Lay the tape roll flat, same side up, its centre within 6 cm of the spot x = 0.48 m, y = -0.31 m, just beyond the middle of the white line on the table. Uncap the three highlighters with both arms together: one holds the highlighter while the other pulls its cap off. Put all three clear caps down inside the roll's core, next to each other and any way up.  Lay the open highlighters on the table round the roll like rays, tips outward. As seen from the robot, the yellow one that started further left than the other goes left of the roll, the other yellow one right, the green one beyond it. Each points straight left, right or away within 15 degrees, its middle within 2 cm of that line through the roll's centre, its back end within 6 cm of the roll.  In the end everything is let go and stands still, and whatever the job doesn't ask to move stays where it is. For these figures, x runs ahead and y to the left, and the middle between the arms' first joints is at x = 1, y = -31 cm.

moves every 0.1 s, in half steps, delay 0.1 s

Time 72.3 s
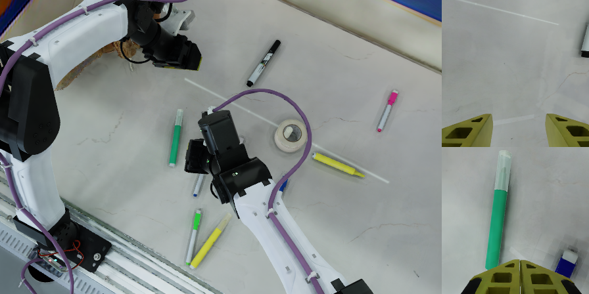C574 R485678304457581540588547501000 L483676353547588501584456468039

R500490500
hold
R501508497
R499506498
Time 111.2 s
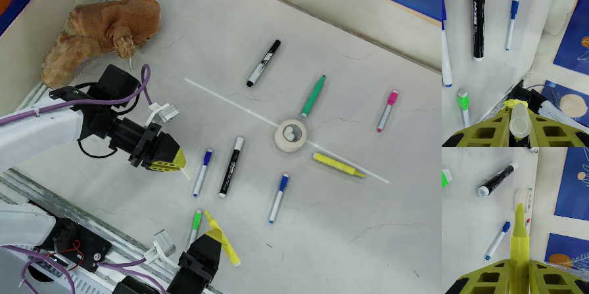C574 R500669259550527582511404525014 L484662290584536459543410507014

R504506495 L501502506
R502504499
hold
hold
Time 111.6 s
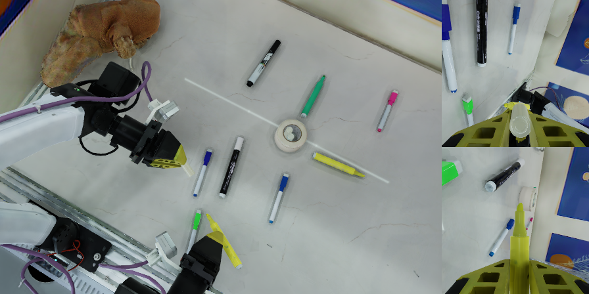C574 R500670258550529581510405528014 L484663291584538460543410505014

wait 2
R493500511499498503490 L488500500501500506490
R486502520497494506490 L477500500506500515490
R481504539490490515490 L452488514519500528490
R476502554486486524490 L431476521528500539490
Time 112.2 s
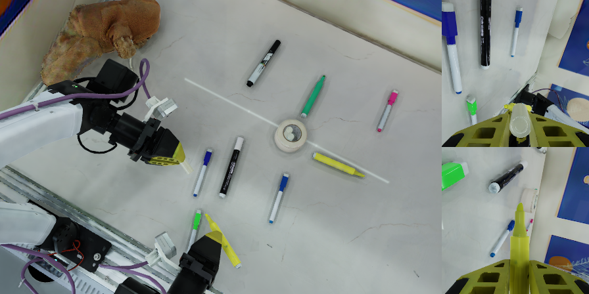C574 R500672258549531581508405531014 L482663293583542462546411502014

R476492581481480539490 L416450542542498545490
R468484600477474548490 L405432551551496547490
R469486622467468559490 L425434542543496535490
R468490639460464567490 L449446528532496523490
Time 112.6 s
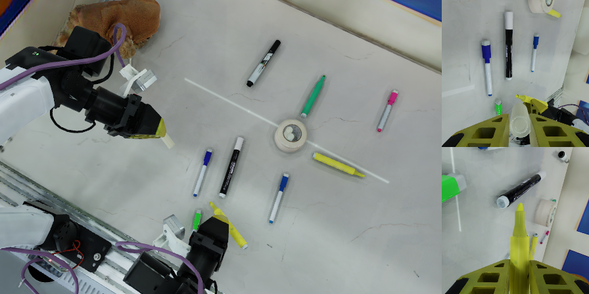C574 R503675267542549577517413546014 L472654306576562480560422483014

R469488650456462575490 L470476501514500515490
R460474658457464581490 L482492490503500510490
R455466656463466579490 L488496484
R461484639462468571490 L491494484
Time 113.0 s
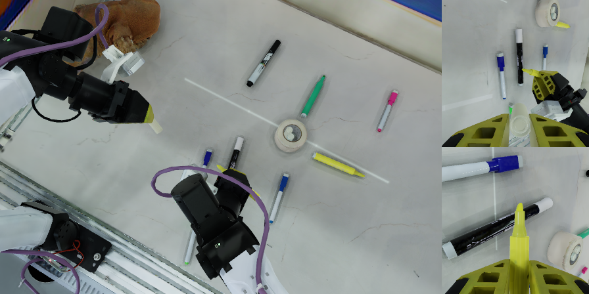C574 R507674290517575564539435565014 L468650310571569487565428476014

R471502609463468559490 L492492486
R477502595466472552490 L494492485
R477494588473474548490 L495492487
R479490587478478545490 L497494490
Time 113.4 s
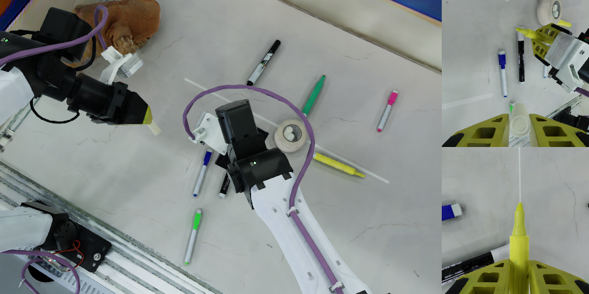C574 R509675311492587549549460577014 L468650309571570487566429477014

R482500585486480540490 L499498494
R485514585494482534490
R490532571503486526490
R494542561510490517490
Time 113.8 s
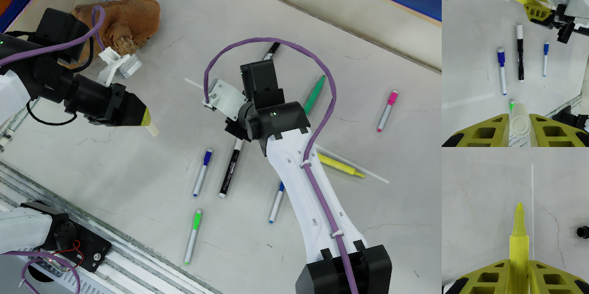C574 R510678325477588542551475582014 L467649308570570488566429476014

R494538541510492513490
R491524540514492513490
R487508538514492513490
R487502533514492513490
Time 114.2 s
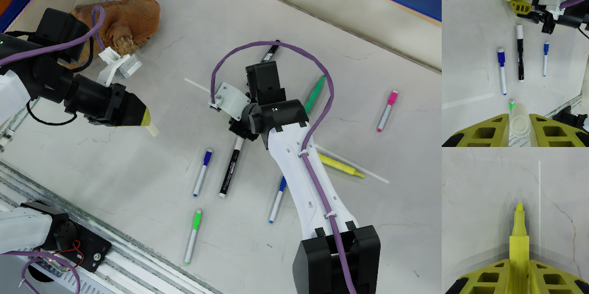C574 R511686326476589538551479583014 L467649308570570488566429476014

R489502532513494511490
R490500531513494511490
R489498529513494511490
R489496529513494511490
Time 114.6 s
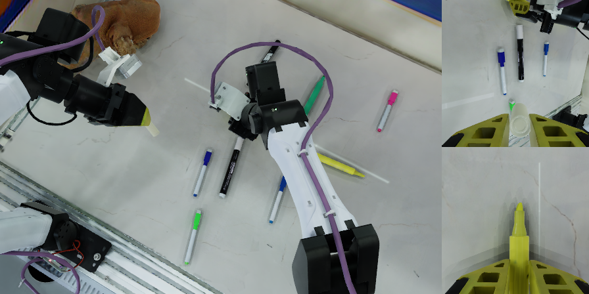C574 R511687327475589538551479583014 L467649308570570488566429476014

R489498529513494511490
R489498529513494511490
R492498526512496509521
R493498520508496507521
R494498513506498503517
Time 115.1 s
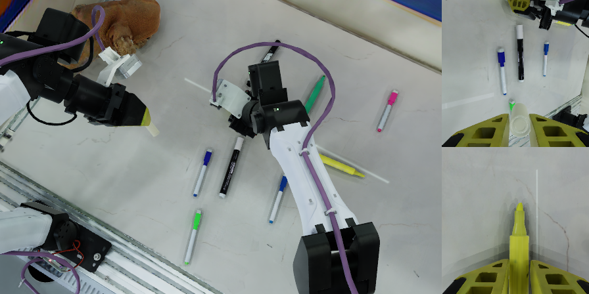C574 R510687329471586541551477583025 L467649308570570488566429476014

R492502502
R496502500
hold
R502478503504502500500
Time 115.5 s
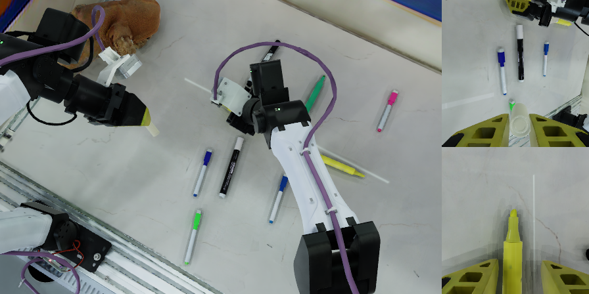C574 R510686331470585543550476583033 L467649308570570488566429476014

R502454508510502501500
R510416508516508504500
R516380504520514507500
R538360482522530510540
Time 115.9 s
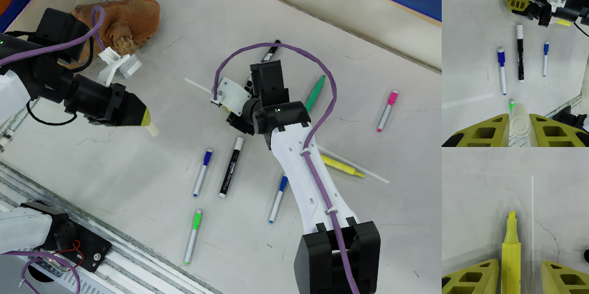C574 R510686330470585544550475583033 L467649308570570488566429477014

R556342469525544515540
R583346447523560516523
R602360440521570516500
R616382421514578515500
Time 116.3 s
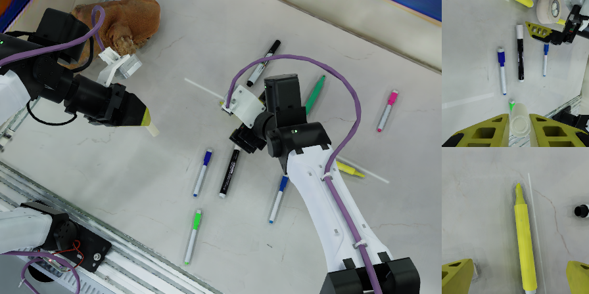C574 R517676319472583549564478573074 L467649308570570488567429477014

R626400406507582517500
R629408392505586516500
R631410387504586514500
R629412383504586514500
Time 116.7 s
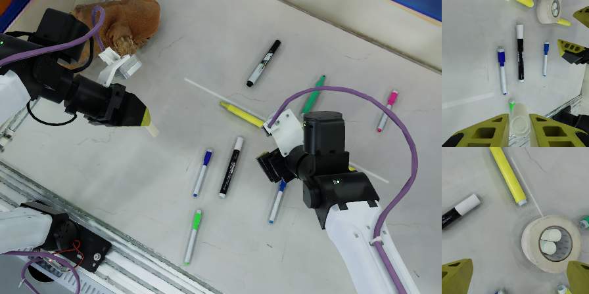C574 R534668301485583553587486547075 L467649308570570488567429477014

R628420374501584513500
R627432365495584512500
R623440358491582512500
R616446365491576512500
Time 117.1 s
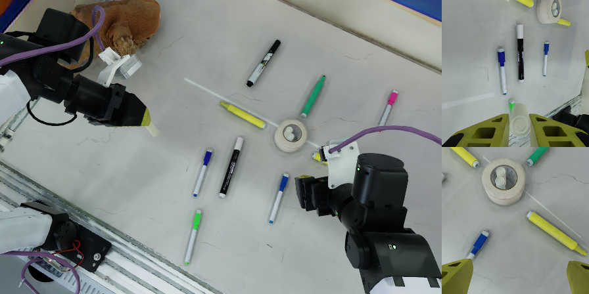C574 R552658283499583556599494511075 L467649308570570488567429477014

R609450369493572511500
R587456396496556505500
R565462420498542501500
R537472448499526498500
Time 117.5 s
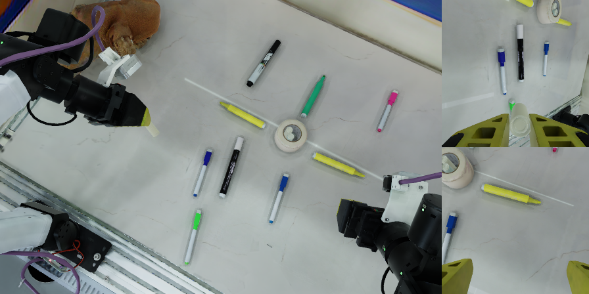C574 R568651268510584554598501480075 L467649308570570488567429477014

R521480465498518497500
R512482472500514496500
R511480475501512495500
R512480477501512495500
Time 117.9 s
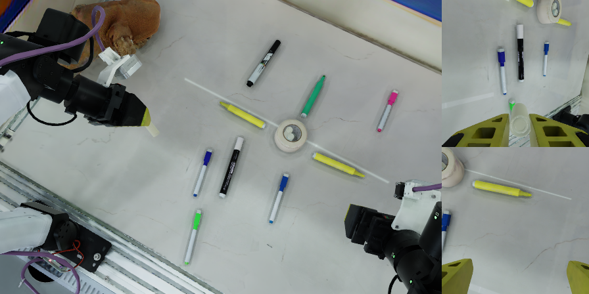C574 R570651266511585552597502476075 L467649308570570488567429477014

R512480477500512493500
R512482481501510495500
R509488488501506495500
R506496494
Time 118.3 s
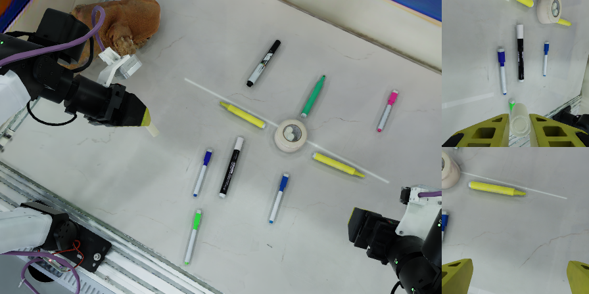C574 R571648264515584552596500472075 L467649308570570488567429477014

hold
hold
hold
hold
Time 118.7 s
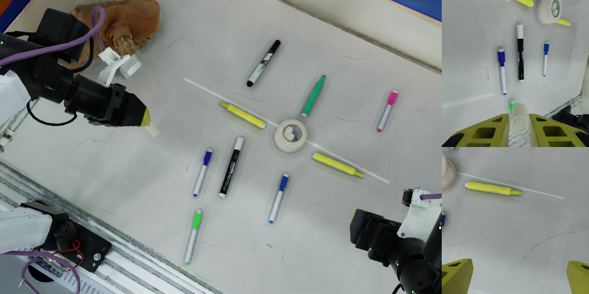C574 R571648263517584552596499471075 L467649308570570488567429477014

hold
L513502511506500503490
L528504523515500505490
L567506531528506512490
L598508538541512515490
L632508539552520521490
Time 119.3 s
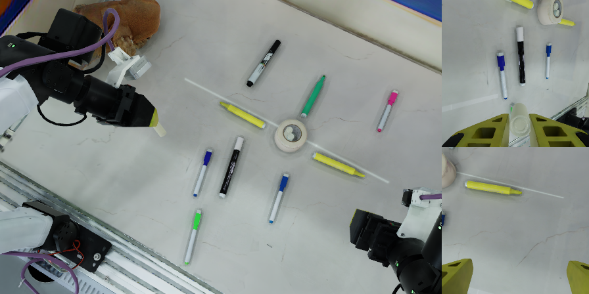C574 R571648263517584552596499471075 L473650308567573488568433471014

L648502550560524520490
L661500557566526517490
L661504557567526516490
L660514555567526516490
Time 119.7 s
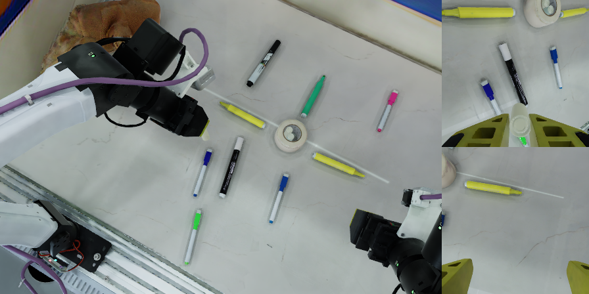C574 R571648263517584552596499471075 L495654308556583493566450443014

L660520552566528515490
L659528551566532515490
L657534547564534514490
L648532543560532511490
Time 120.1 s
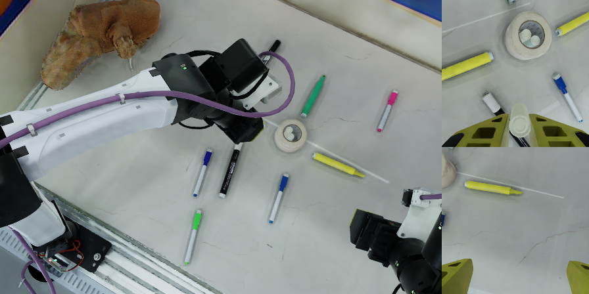C574 R571648263517584552596499471075 L520661311547588504557473422014

L637528540554528510490
L609516531543520503490
L585508522532514500490
L548500518522508499490
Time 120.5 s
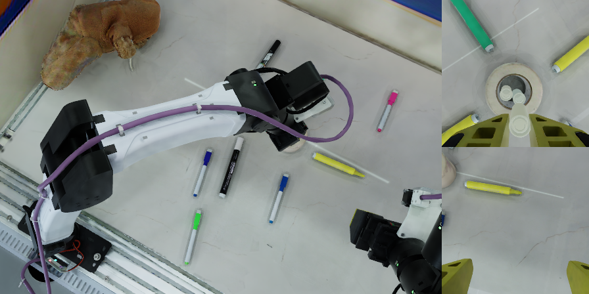C574 R571648263517584552596499471075 L540669313543589514545492411014

L533490520517504497490
L520488518514502496490
L520488518512502497490
L519492517512502497490
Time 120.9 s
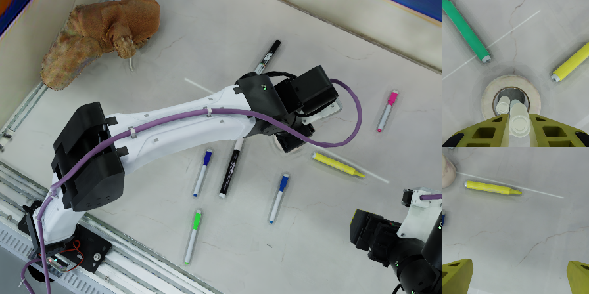C574 R571648263517584552596499471075 L543669313543589516544495410014

L519490517512502497490
L512496512509502499490
L511498507506502499490
L508498502
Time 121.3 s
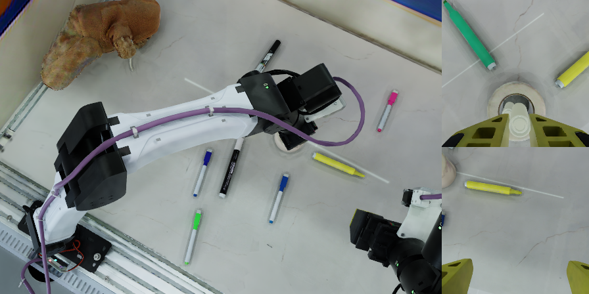C574 R571648263517584552596499471075 L544668315544588519543498410014

L507498500
L504496500
L505496501
L504498502
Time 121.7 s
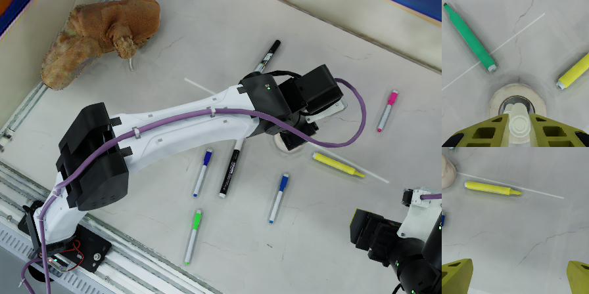C574 R571648263517584552596499471075 L544668315543588520542499409014

hold
hold
hold
hold
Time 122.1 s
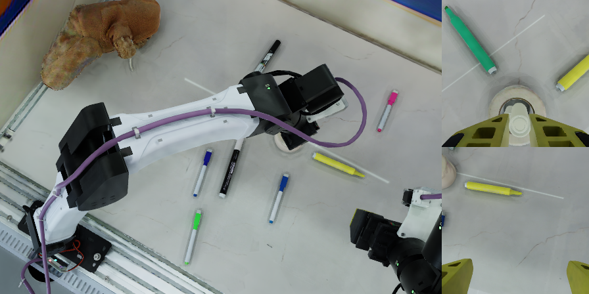C574 R571648263517584552596499471075 L545668315544587520542499409014

hold
L497518499498498504490
L497536499497498506490
L496546498496500509490
L496548498496498509490
L495538499495498507490
L495528499497500506490
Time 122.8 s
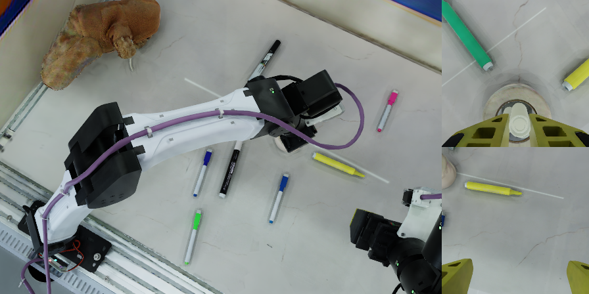C574 R571648263517584552596499471075 L545675315540590519542500409014

L496516498
L496506498
hold
hold
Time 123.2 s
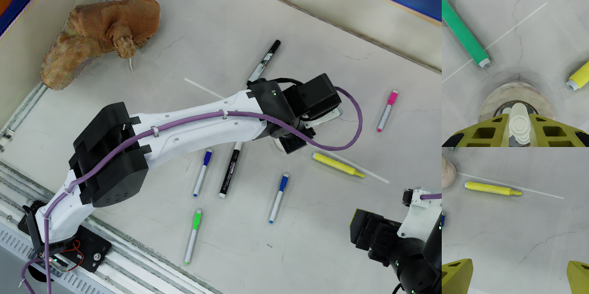C574 R571648263517584552596499471075 L544677315539590518542500409014

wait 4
L497500499500498500514
L497502499500498500513
L497500499500498500511
hold
hold
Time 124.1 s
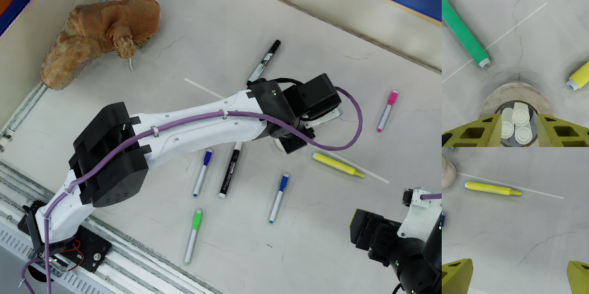C574 R571648263517584552596499471075 L544677315539590518542500409026

hold
L500480500502500496500
L502458503504498491500
L489426504505496485500
L476394507509494481500
L436378510512486477540
L406374518513480474540
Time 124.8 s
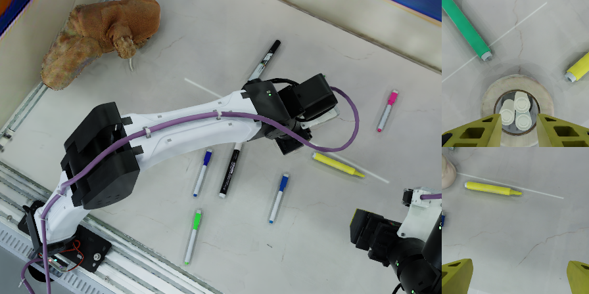C574 R571648263517584552596499471075 L541674314540590519543500410035

L369398518510474478529
L350420529509470483510
L340440531506470490505
L337446526505470493500
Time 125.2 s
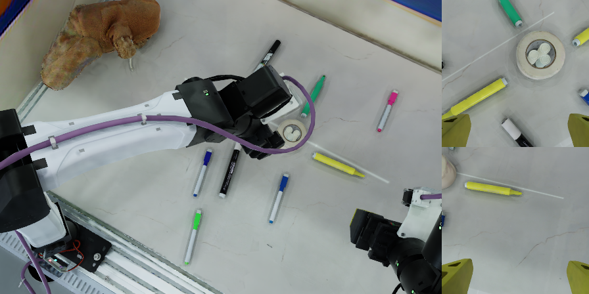C574 R571648263517584552596499471075 L520662314543587526552500414074

L340448519505472493500
L337450514505472493500
L345456512503474494500
L352464508502478496500
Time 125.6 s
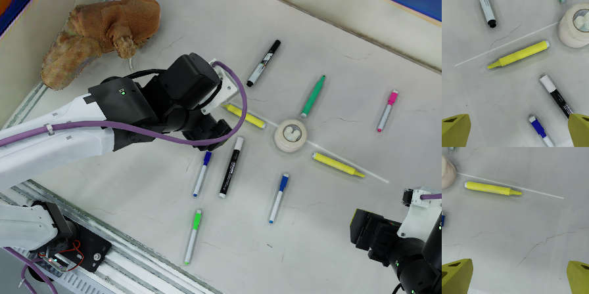C574 R571648263517584552596499471075 L494655317542584535564500423074

L386476504501484497500
L416484498500490500500
L454494492
L474500487
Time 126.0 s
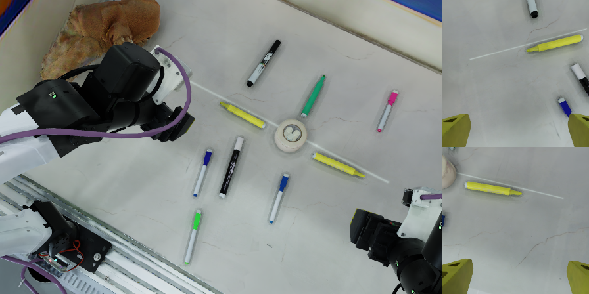C574 R571648263517584552596499471075 L477649320539581543573501432074

L485504486494504501500
L485502486496504500500
L486502487
L487502486
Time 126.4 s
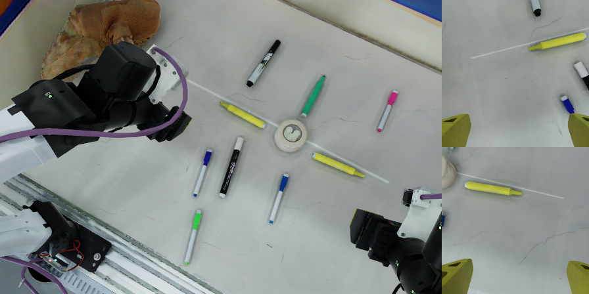C574 R571648263517584552596499471075 L476650320538582543574501432074

L490498487
L497498490
L497500495
hold
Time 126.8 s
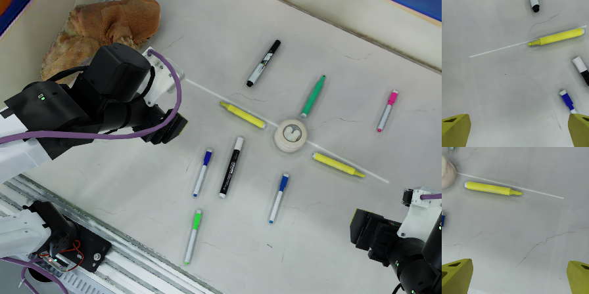C574 R571648263517584552596499471075 L475649319539582541573500431074

hold
hold
hold
hold
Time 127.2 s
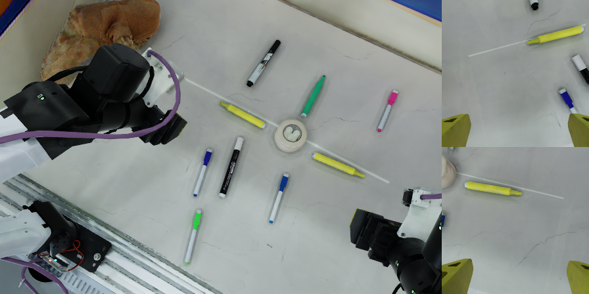C574 R571648263517584552596499471075 L475650318539582541572500431074

hold
hold
hold
hold
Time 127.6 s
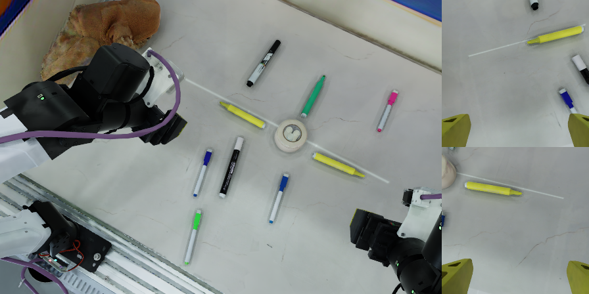C574 R571648263517584552596499471075 L475650318539582541572500431074

hold
hold
hold
hold
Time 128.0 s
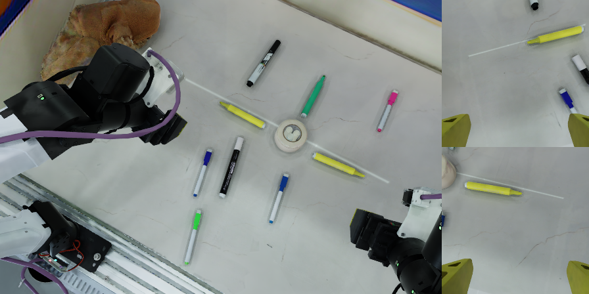C574 R571648263517584552596499471075 L475650318539582541572500431074

hold
hold
hold
hold
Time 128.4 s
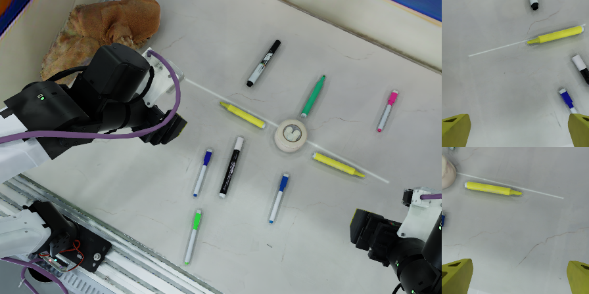C574 R571648263517584552596499471075 L475650318539582541572500431074

done
